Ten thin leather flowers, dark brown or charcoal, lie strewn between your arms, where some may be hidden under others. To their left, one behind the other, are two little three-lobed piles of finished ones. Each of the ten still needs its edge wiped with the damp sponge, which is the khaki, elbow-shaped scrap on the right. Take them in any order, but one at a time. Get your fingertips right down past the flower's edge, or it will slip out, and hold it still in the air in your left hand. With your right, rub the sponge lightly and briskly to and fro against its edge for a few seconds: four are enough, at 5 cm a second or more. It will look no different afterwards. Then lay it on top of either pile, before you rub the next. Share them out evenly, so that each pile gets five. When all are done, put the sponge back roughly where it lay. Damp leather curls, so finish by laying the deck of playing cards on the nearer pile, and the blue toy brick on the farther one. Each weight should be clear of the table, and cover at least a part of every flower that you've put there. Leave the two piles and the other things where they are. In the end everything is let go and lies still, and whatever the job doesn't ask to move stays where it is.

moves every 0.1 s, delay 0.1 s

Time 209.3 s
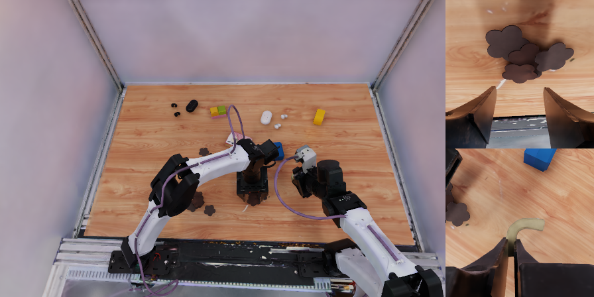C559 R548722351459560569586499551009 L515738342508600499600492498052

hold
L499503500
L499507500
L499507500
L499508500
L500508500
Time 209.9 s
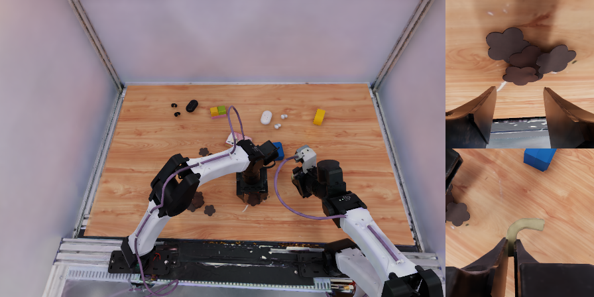C559 R548722351459560569586499551009 L514740342508600499600492498052

L500509500
L500509500
L500508500
L500507501
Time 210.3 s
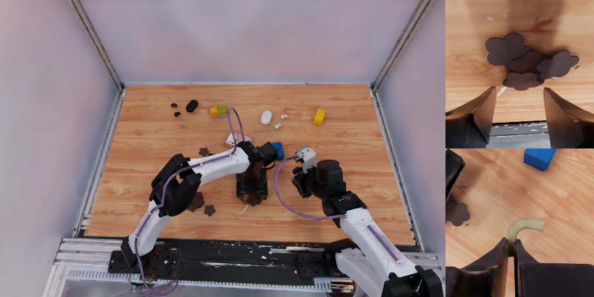C559 R548722351459560569586499551009 L514742342508600499600492498052

L500506501
L500506500
L499505500
L499504500
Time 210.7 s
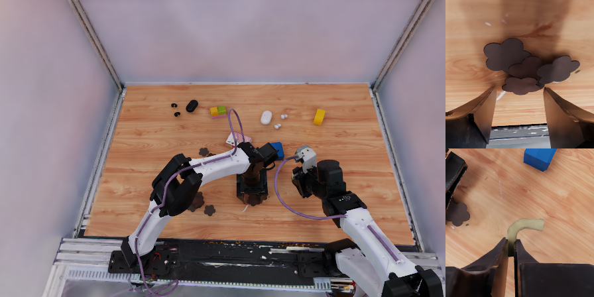C559 R548722351459560569586499551009 L515743342508600500600492498052

L499503500
L500503500
L500503500
L499503500
L499502500
L500502500
L500502500
L499502500
L500502500500499500475
L500502500500499500475
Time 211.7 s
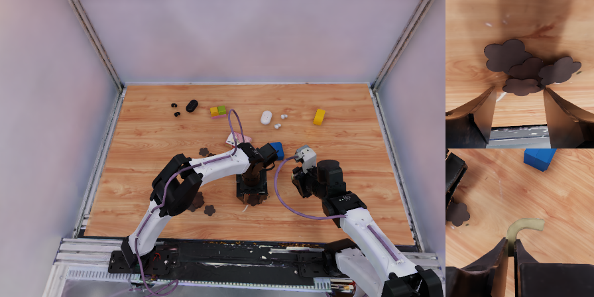C559 R548722351459560569586499551009 L514743342508600499600492498050

L500502501500499500481
L501502501500499500489
L501502501500499500489
L501502501500499500489
L501490501
L501478501
L501473501500498500490
L502469502501497499490
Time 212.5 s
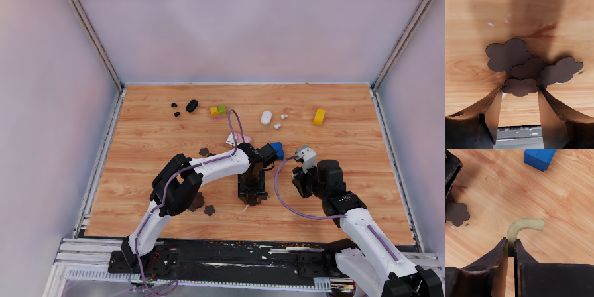C559 R548722351459560569586499551009 L514743341508600499600492498040

L500464504500490500490
L497461506499483500490
R489502498500499500492 L493459515500477500490
R478504496500497500492 L489461521500473500490
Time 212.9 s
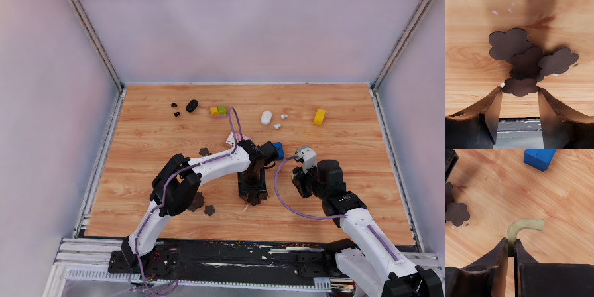C559 R548722351459560569586499551009 L514739341506600498600494504040

R464506493500495500492 L485464526500473500490
R458510492499496500492 L484465529501473499490
R462512493499498499492 L487466526502477498490
R463512495499500499492 L489467524502479498490
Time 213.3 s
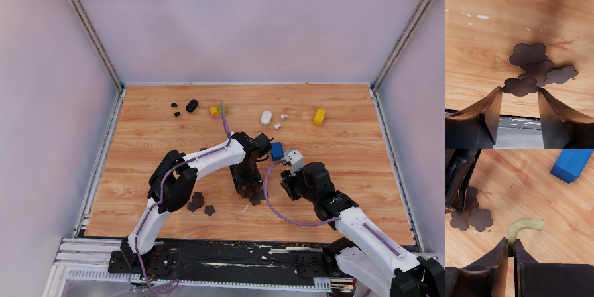C559 R535722348452560565580500560009 L510738348503600497596498529040

R464511497500501500492 L489466523502480498490
R463509497501501500492 L489466523502480498490
R461506499502501501492 L488467524503480498490
R462502502503501501492 L489468523502481498490
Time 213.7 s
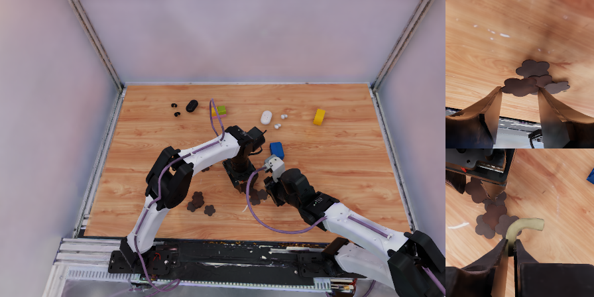C559 R523727344451562561578500563009 L506737353502600496589499545040

R466500505503501502492 L490469520503483498490
R472500505502502502492 L491469519503485498490
R482500504502502501492 L494470514503488498490
R485500506 L494470513503489498490
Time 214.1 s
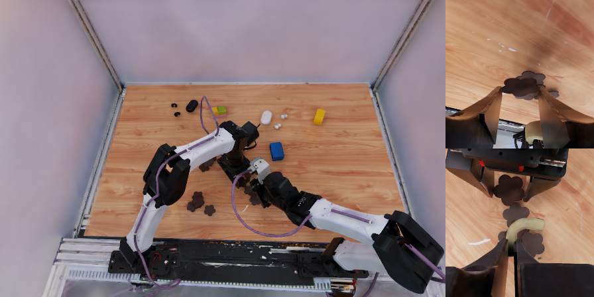C559 R514727345449561561577500564009 L504737357502600496584500555040

R487500507502501500492 L495470512503489498490
R487502508501500500492 L494471512503489499490
R488502506 L494471513503489499490
R489502505 L494471512503490498490
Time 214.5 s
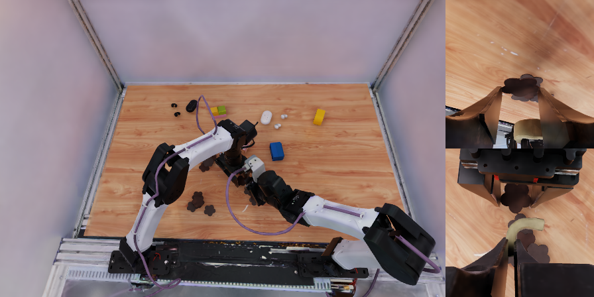C559 R511727347449560562577500564009 L503736358502600496580501561040

R489502504501498500492 L494472512503491498490
R489502504 L494473511503491499490
R490503503 L494473510503491499490
R492503501 L495473509503493499490
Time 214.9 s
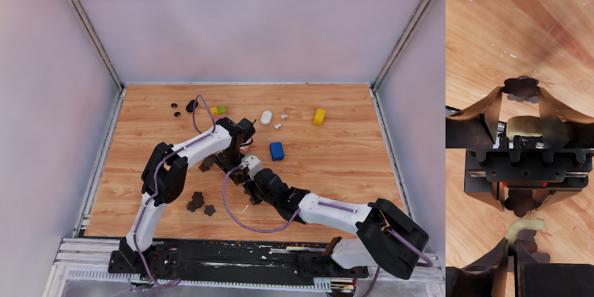C559 R508727349449559562577500564009 L503736360502600496576501565040

R494503499 L495473508503494498490
R496503498 L496473508503496498490
R496503498 L496473508503496498490
R497504498 L496473507503497498490
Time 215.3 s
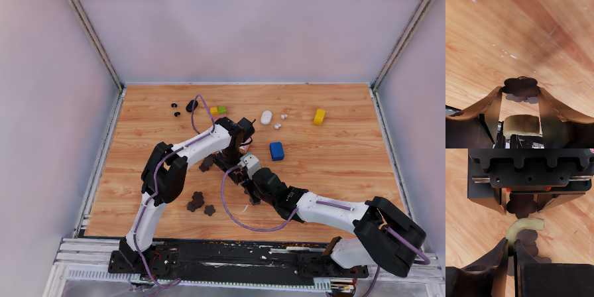C559 R507727349448559562577500564009 L502736360502600496574502567040

R497503498 L496473507503497498490
R498503498 L497475507503497498490
R499502499 L497480504503498499490
L499488501
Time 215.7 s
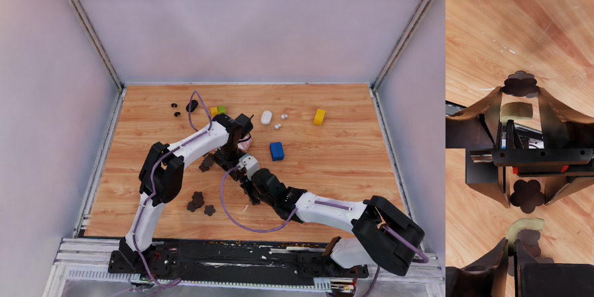C559 R507728348448559561576500565009 L502731362503600498572499569040

L499498499
L499505499
L500506499
L501506500
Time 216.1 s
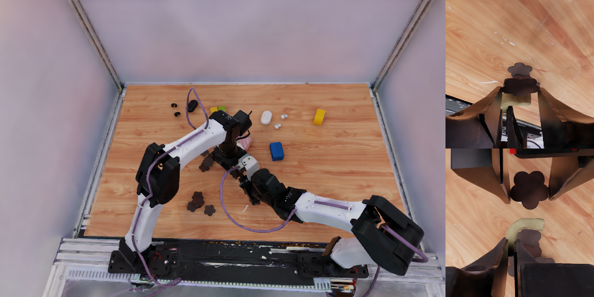C559 R506728348448559561576500565009 L501727362504600499572498570040

L501506500
L501506499
L501505499
L501505499
L501505500
L500505500
L500505500
L500505500
L500505500
L500504500
L500503499
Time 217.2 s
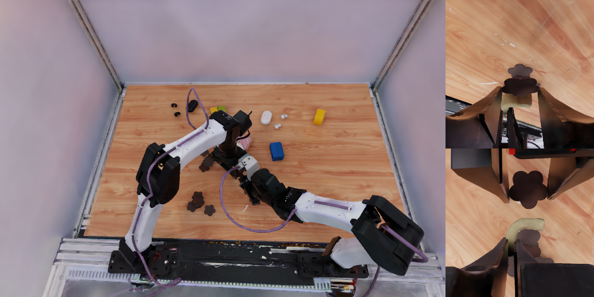C559 R506728349448559562576499565009 L501728362503600499572498570040

hold
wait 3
L505501494500502500490
R499500499 L510502488499504500490
R495500494500497500492 L511502487499504500490
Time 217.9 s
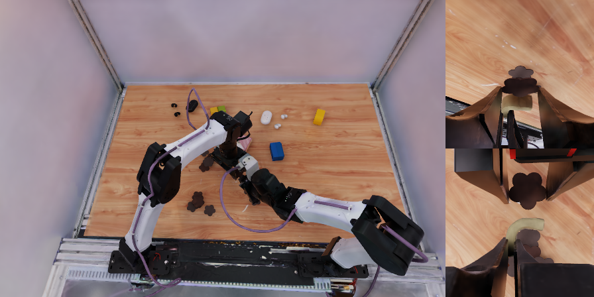C559 R506728349448559562576499565009 L501729362503600498572499569040

R490500489499495500492 L510502487499504500490
R501500500499500500492 L507502491499503500490
R513500514499506500492 L504501495
R511500512499504500492 L502501497
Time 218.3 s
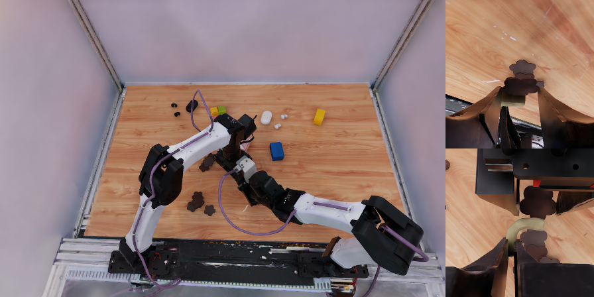C559 R505728347447559560574499567009 L503729359503600498574499567040

R503500503499501500492 L502501497
R492500491499496500492 L502501496
R487500485499493500492 L502501496
R499500498499499500492 L502501496
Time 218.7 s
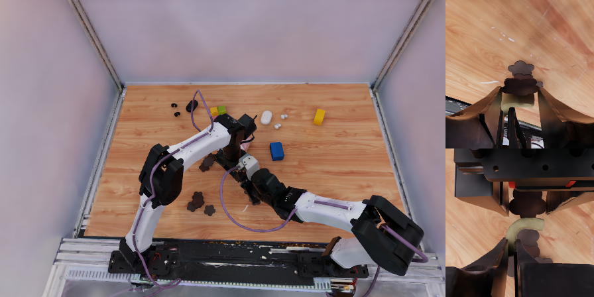C559 R506728348448559561576499565009 L504729360503600499574499567040

R513500514499505500492 L502501497
R511500512499504500492 L501500497
R503500503500501500492 L501500497
R492500491500496500492 L501499497
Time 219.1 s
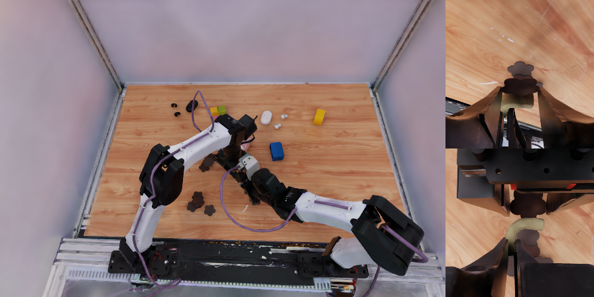C559 R507728349449559562577499564009 L504730360503600499574499567040

R487500486500494500492 L500499497
R498500498499499500492 L501499497
R512500514499505500492 L501499498
R511500512499505500492
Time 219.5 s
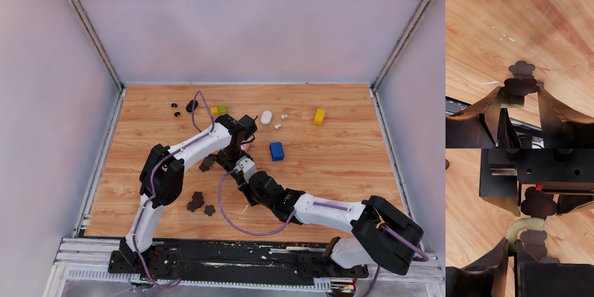C559 R505728347447559560574499567009 L504730360502600499574499567040

R503499504500501500492
R492498493500496501492
R487498488500494501492
R498498499500499501492
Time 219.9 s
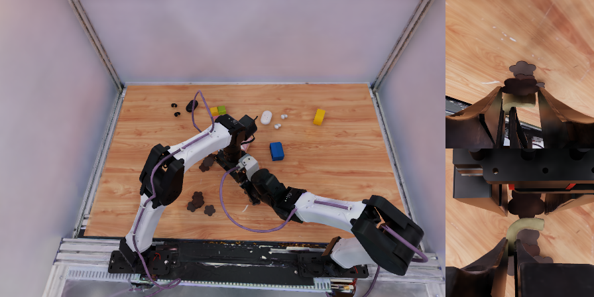C559 R506728348448560561575499566009 L504730359502600498574500567040

R511498513500505501492 L502499500
R509498512500504501492 L502499501
R502498504500501501492
R492498494500497501492
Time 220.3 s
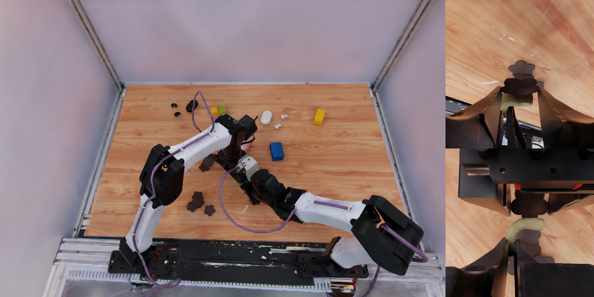C559 R507728348449560561576499565009 L504730359503600499574499567040

R488498489500495501492
R498498500500500501492
R510498513500505501492
R509498512500504501492 L502499501
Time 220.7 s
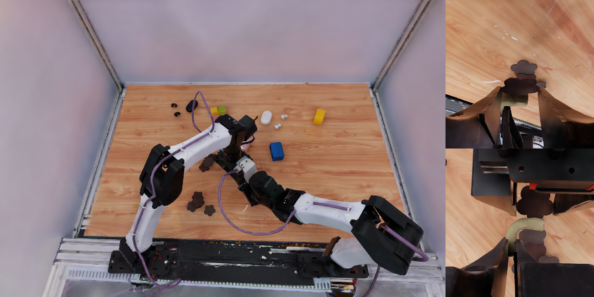C559 R505728347447560560574498567009 L504730359502600498575500567040

R501498504500501501492 L502499501
R492497495500497501492
R488498490500495501492
R498497501500500501492
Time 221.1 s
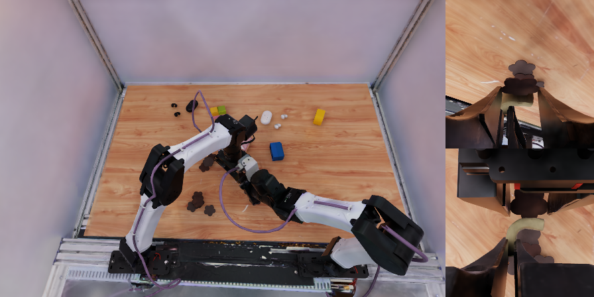C559 R506728347448560561575498566009 L504730359502600498574500567040

R510497514500505501492
R508497512500504501492
R501497504500501501492
R491497494500497502492
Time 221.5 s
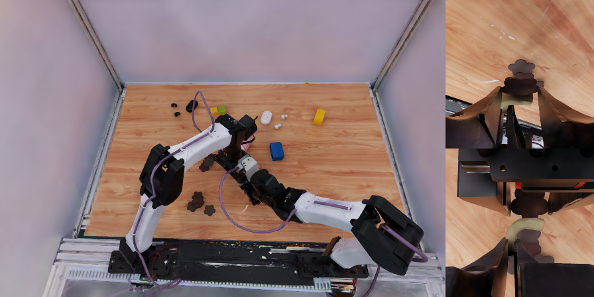C559 R507729348449560561576498565009 L504729359503600498574499567040

R487497490500495502492
R498497501500499502492
R510497514500505502492
R508497512500504502492
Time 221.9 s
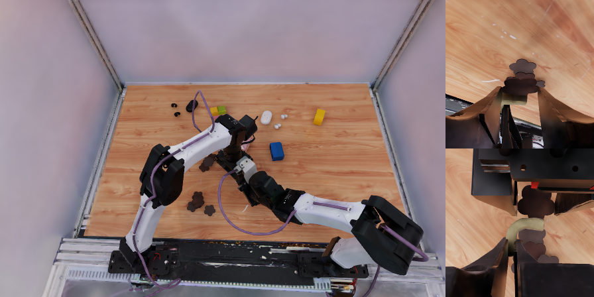C559 R506729347448560560575498567009 L504729359503600498575500567040

R500497504500501501492
R491497495501497501492 L498500499
R487497490501495501492 L497500499
R498496502501500502492 L498500499
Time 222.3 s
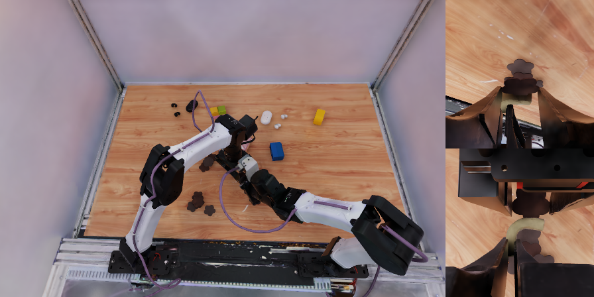C559 R507729347449561561575498566009 L504729359503600498575499567040

R510497515500505502492
R508497513500504502492
R501497505500501502492
R491496495501497502492
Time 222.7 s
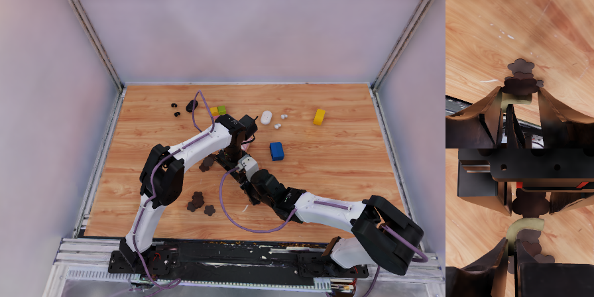C559 R507729348449561561576499565009 L504729359503600498575499567040

R487496490501495502492 L498500499
R497496502501500502492
R509496514501505502492
R513496518501506502492 L500500502
